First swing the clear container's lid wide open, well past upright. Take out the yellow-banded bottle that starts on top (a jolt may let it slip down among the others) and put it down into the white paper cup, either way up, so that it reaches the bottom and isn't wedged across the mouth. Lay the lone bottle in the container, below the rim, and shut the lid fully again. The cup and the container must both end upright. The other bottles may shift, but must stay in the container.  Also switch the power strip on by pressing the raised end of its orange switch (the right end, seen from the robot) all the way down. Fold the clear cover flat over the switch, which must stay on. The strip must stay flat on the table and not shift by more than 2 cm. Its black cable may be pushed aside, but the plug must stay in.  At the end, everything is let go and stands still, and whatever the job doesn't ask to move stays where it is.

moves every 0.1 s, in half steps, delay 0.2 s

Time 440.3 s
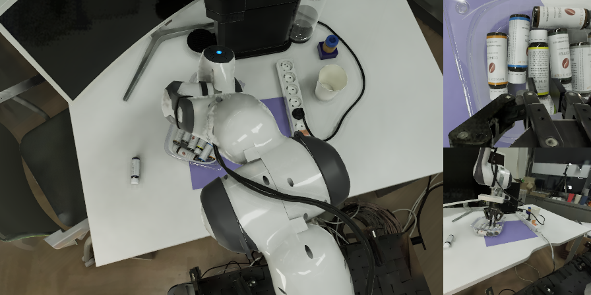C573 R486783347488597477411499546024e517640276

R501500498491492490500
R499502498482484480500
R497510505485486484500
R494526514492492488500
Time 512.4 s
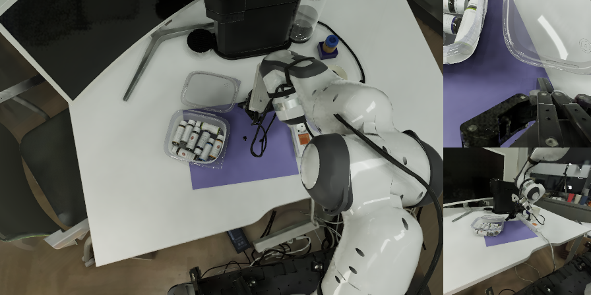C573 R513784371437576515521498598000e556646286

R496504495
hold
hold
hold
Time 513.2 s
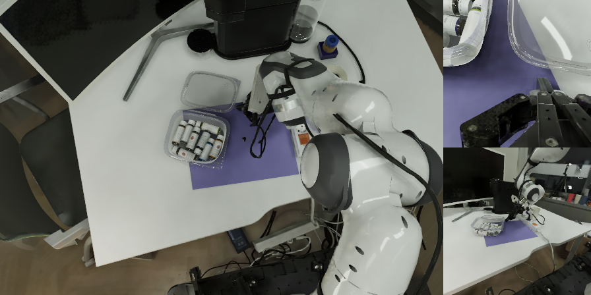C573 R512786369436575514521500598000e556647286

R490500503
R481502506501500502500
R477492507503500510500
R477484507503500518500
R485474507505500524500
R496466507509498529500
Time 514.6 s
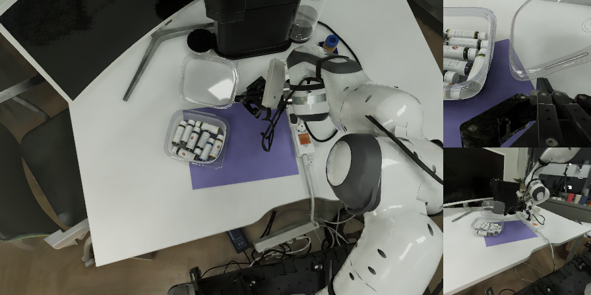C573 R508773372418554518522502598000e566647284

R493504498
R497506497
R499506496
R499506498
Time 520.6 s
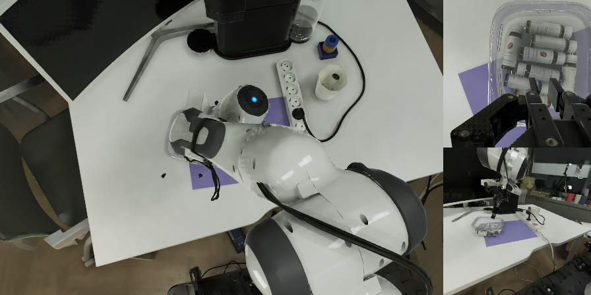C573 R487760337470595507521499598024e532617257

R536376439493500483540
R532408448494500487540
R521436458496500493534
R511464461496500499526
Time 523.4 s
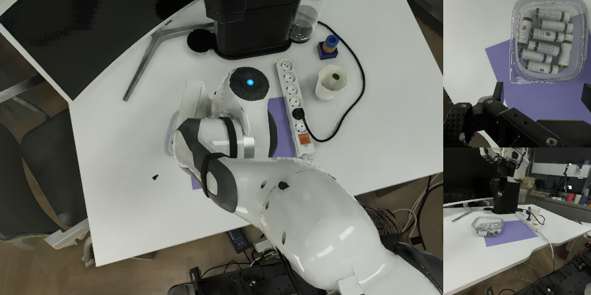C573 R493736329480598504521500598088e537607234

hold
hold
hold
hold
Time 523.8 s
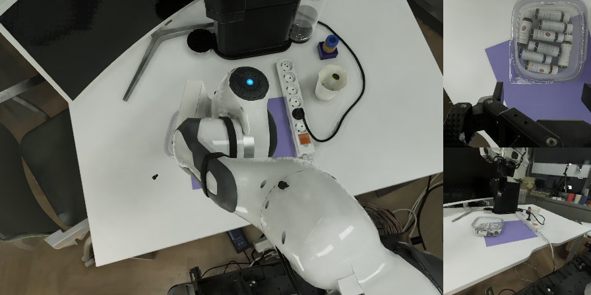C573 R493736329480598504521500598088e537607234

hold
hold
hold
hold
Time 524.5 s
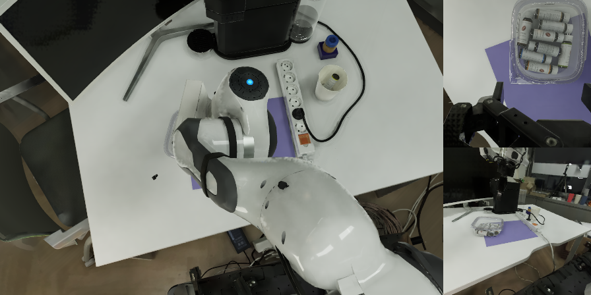C573 R493736329480598504521500598088e537607234

done
